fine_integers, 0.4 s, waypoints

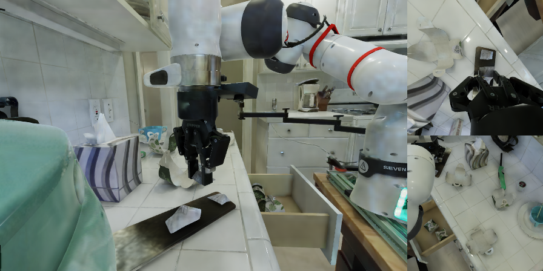R 478 191 291, 0 -1 -100, -72 69 -1, 39. Camera 428 550 450, 11 -97 -21, -99 -11 -2
47795,19076,29097,12339,-28862,152,3925

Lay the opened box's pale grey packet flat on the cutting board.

47890,19477,25330,12113,-28955,25,1968
